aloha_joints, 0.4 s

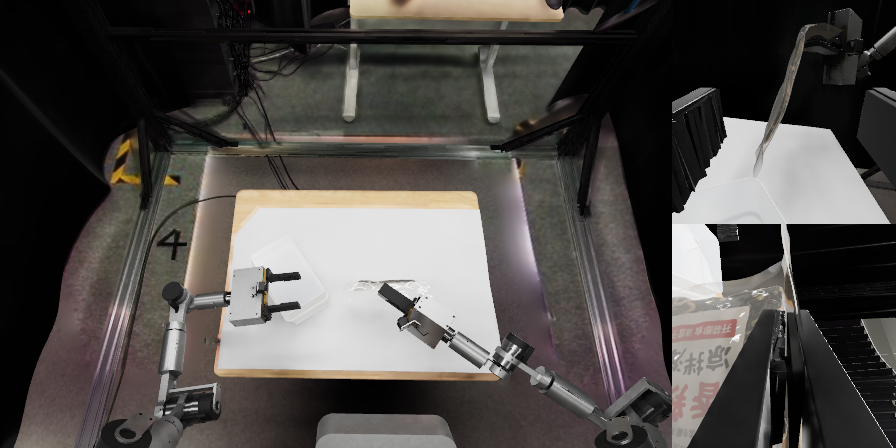R joints 143 -55 -118 -105 21 15 -62, 412 -51 256, 60 80 -2, 7 -3 100, 2. L joints 26 86 -125 -52 -89 92 91, 440 172 177, 7 -98 17, -99 -5 10, 72. Camera 56 42 1292, 46 2 -89, 1 -100 -2
[0.457, 1.497, -2.174, -0.912, -1.562, 1.610, 1.581, 0.99, 2.501, -0.963, -2.062, -1.835, 0.369, 0.257, -1.091, 0.02]

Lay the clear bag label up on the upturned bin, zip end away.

[0.349, 1.530, -2.134, -0.798, -1.500, 1.606, 1.769, 1.00, 2.406, -0.945, -1.945, -1.890, 0.409, 0.124, -1.017, 0.00]
